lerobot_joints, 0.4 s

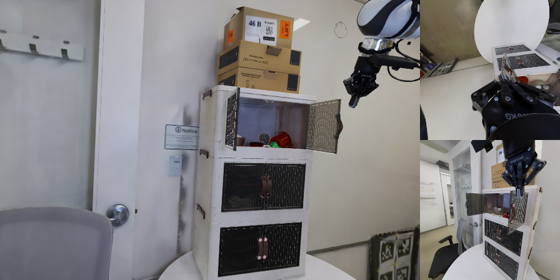R joints -9 -11 -23 -112 -1 124 -6, 501 -327 763, 35 -17 -92, 45 89 1, 0. Camera 111 561 629, 82 -57 -3, -57 -82 5
{"j1.pos": -9.4, "j2.pos": -11.4, "j3.pos": -23.0, "j4.pos": -112.5, "j5.pos": -0.9, "j6.pos": 124.3, "j7.pos": -6.0, "grip.pos": 0}

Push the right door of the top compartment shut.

{"j1.pos": -9.4, "j2.pos": -6.7, "j3.pos": -23.6, "j4.pos": -107.6, "j5.pos": 0.9, "j6.pos": 124.4, "j7.pos": -5.7, "grip.pos": 0}
